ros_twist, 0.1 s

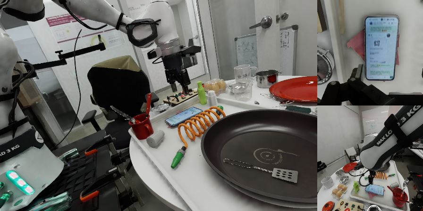R 542 84 126, 0 1 -100, -1 -100 -1, 88. Camera 237 -474 333, 31 89 -34, 87 -41 -28

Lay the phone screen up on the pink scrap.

finished: true
